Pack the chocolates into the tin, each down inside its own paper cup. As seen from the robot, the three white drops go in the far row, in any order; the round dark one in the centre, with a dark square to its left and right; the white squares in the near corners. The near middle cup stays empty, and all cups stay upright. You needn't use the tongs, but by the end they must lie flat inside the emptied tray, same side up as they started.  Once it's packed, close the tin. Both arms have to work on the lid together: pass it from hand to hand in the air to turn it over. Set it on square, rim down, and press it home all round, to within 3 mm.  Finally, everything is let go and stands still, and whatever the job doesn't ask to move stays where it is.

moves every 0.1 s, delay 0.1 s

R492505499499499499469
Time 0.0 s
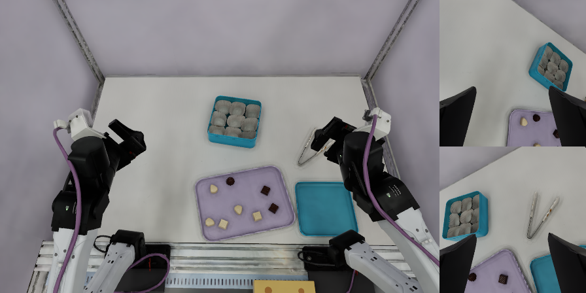C560 R571672358513536592591533475086 L434665352491537592585454527086

R483510497497499499469
R472518495495498497479
R467523495494499496500
R468526495494502496500
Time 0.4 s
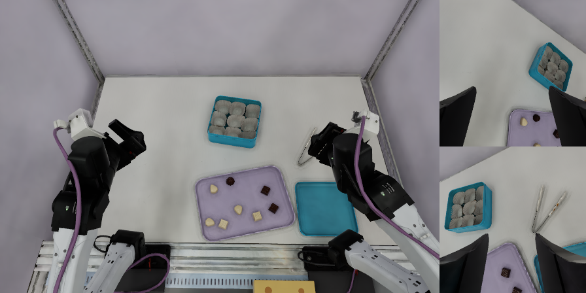C560 R564675357507540592593531479056 L434665352491537592585454527086

R481518496497504497500
R482516496498505497500
R481516496498505497500
R473518494497504497500
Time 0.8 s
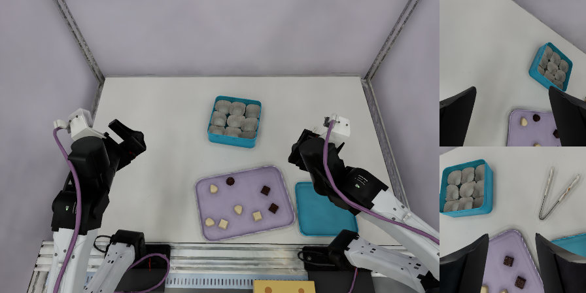C560 R553683356506546588595525480056 L434665352491537592585454527086

R479514496498504497500
R478513497498504497500
R476509498499504498500
R469506497500503499500
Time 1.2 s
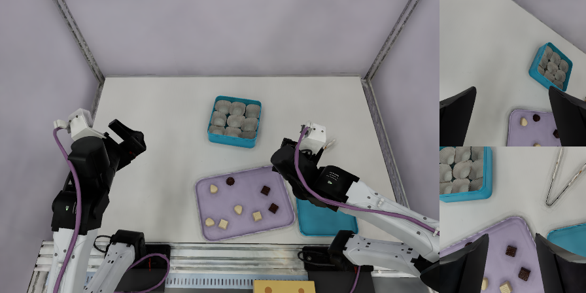C560 R544693353508553584597517480056 L434665352491537592585454527086

R474502499
R474503499501503499500
R474504499500503499500
R466506498500502499500
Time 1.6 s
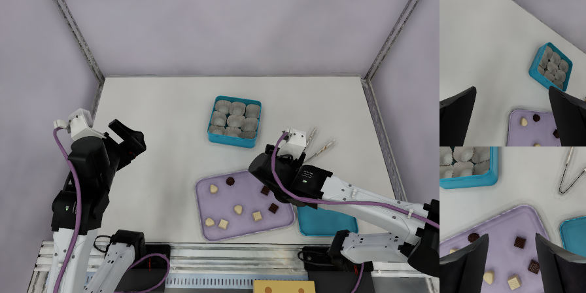C560 R535699351508557582597514481056 L434665352491537592585454527086

R473504498500501499500
R473505498500501499500
R471505498500501499500
R463508498499500498500
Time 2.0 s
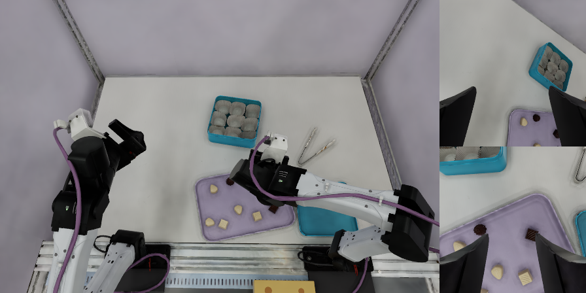C560 R525705350508561579598510482056 L434665352491537592585454527086

R470507497499500498500
R470508496498500498500
R469508496498500498500
R461511494497498498500
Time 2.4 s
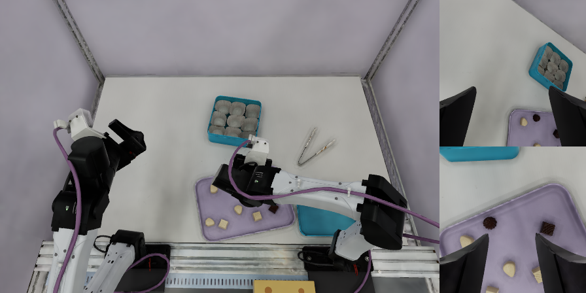C560 R516710349510563577598506483056 L434665352491537592585454527086

R468511493497498498500
R470512492496498498500
R468510493496498498500
R464511493495498498500
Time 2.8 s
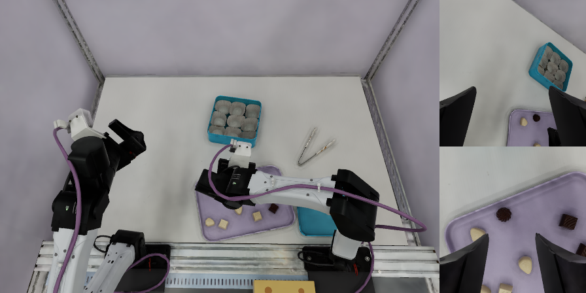C560 R505716348510566574599502485056 L434665352491537592585454527086

R465514493495498497500
R473513493495498497500
R478510495496499498500
R484505495497499498500
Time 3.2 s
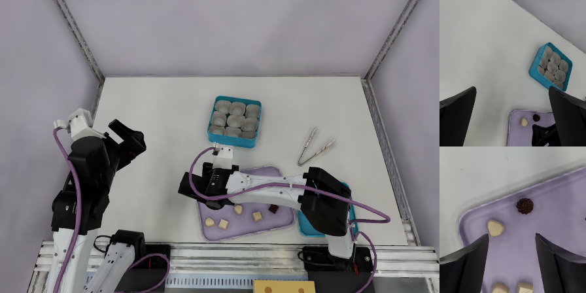C560 R495723347510570571599500487056 L434665352491537592585454527086

R486503496
R488502497
R490502498
R491502499
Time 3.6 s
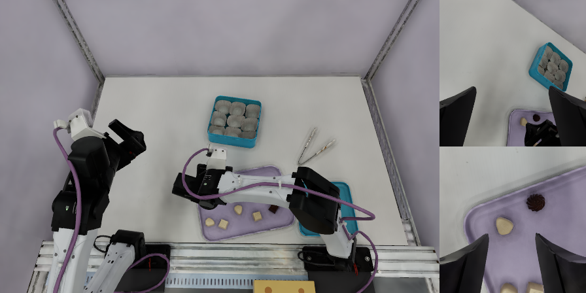C560 R491726347510572569599498487056 L434665352491537592585454527086

R491501499
R492499499
R491499499
R491499500
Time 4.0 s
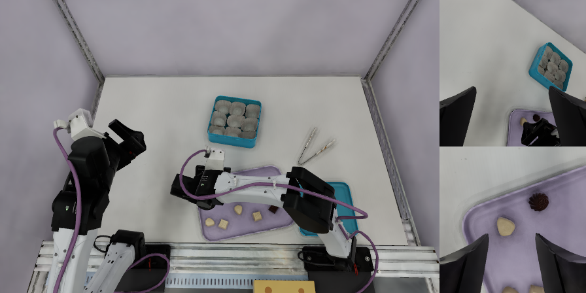C560 R491728347511572568599497487056 L434665352491537592585454527086

R491498500
R492496499
R492494499
R492493499
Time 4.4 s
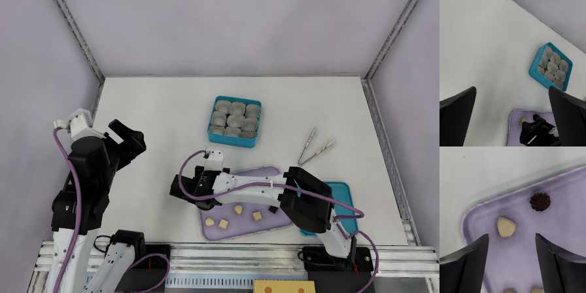C560 R490729347512572568599496487056 L434665352491537592585454527086

R492493499
R493493499
R493494499
R493494499
R493494499
R493494499
R493494499
R495495499
R498496499
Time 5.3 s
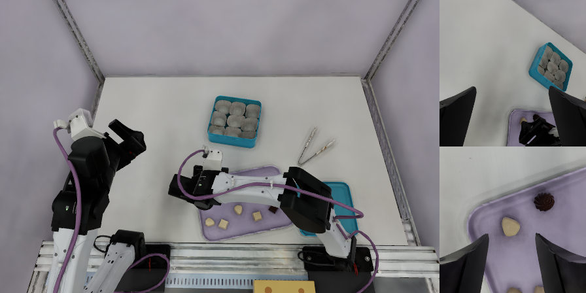C560 R488728347510572569599498487056 L434665352491537592585454527086

R501499500
R503499501
R503499501
R503499501
R503499501
R503499501
R503499500
R503499500
R503499501
R503500501
R503500501
R503500501
R503505502
R504511503
R504517504
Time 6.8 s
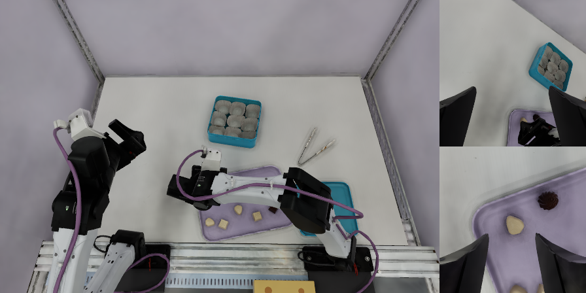C560 R487728347509572569599499488056 L434665352491537592585454527086

R504520505
R506521505
R507518506
R507516506
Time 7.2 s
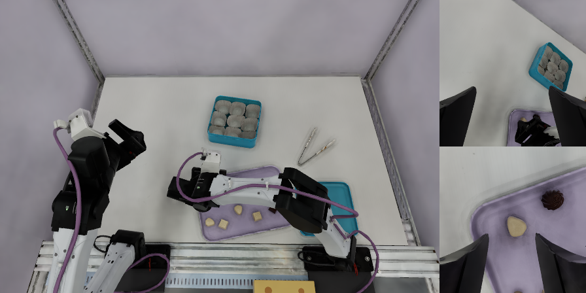C560 R487732347509572569599499488056 L434665352491537592585454527086

R506514506
R507515506
R508514505501500498500
R508514505
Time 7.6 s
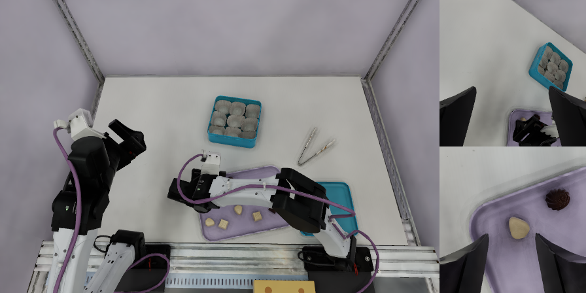C560 R486735347508572569599500488056 L434665352491537592585454527086

R508512506
R508510506
R509508505501500497500
R510507505501499496500
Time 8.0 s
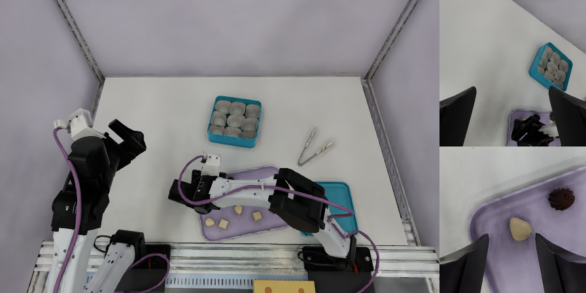C560 R486736348508572569599501488056 L434665352491537592585454527086

R510506505501500496500
R510506505501500496500
R510506505501500496500
R510506505501500496500
R510505505501500496500
R510505505501500496500
R510505505501500496500
R510505505501500496500
R510505505501500496500
R509505505501500497500
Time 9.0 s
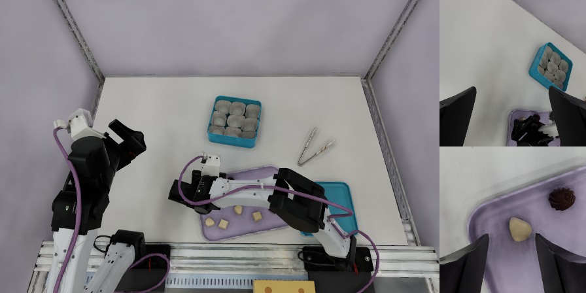C560 R486737348508572569599501488056 L434665352491537592585454527086

R507504504
R504501503
R501499502
R501498502
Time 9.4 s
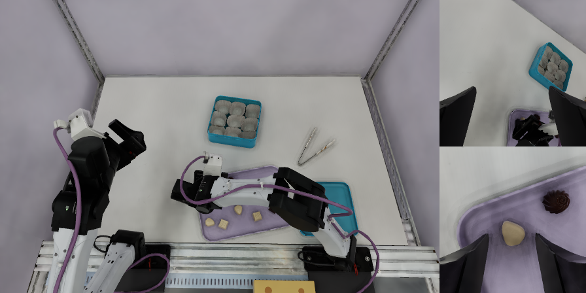C560 R488738348509572569599499488056 L434665352491537592585454527086

R501498502
R501498502
R501498502
R501498502
R501498502
R501498502
R500498501
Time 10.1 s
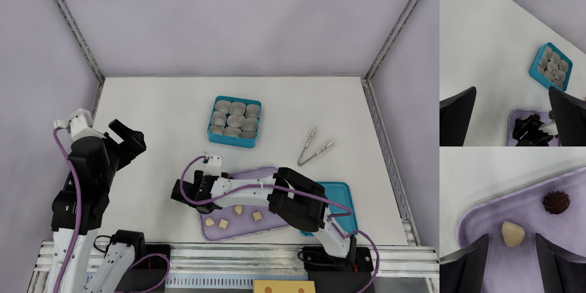C560 R488739348509571569599499488056 L434665352491537592585454527086

R500498501
hold
hold
R500499500500500500460
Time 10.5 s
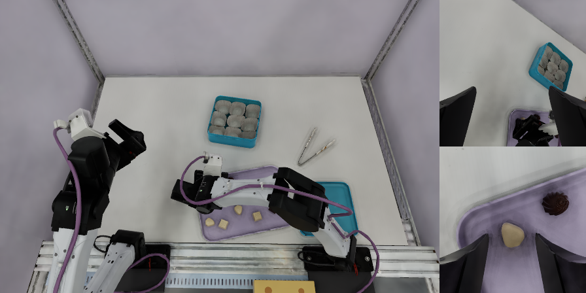C560 R488738349510571570599498488056 L434665352491537592585454527086

R500499500500500500460
R500499500500500500469
R500499500500500500489
R500499500500500500490
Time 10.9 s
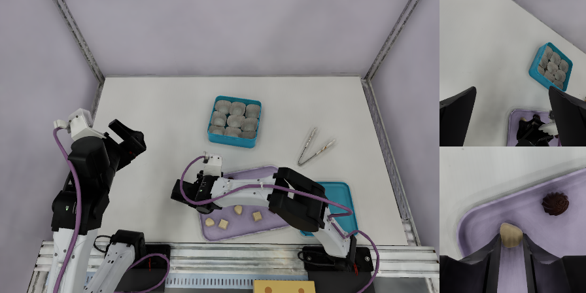C560 R488738349510571570599498488025 L434665352491537592585454527086

R500499500500500500490
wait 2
R500489500
R500479501
R507462513500501501490
R511444526501503502490
R515442538502505504490
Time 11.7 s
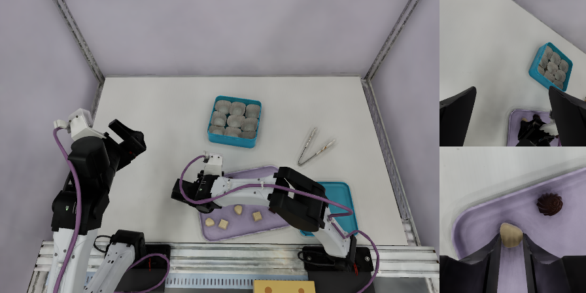C560 R490737350512571569599495488025 L434665352491537592585454527086

R515446542503505505490
R516459539503504503490
R511472526
R510475527501502501490
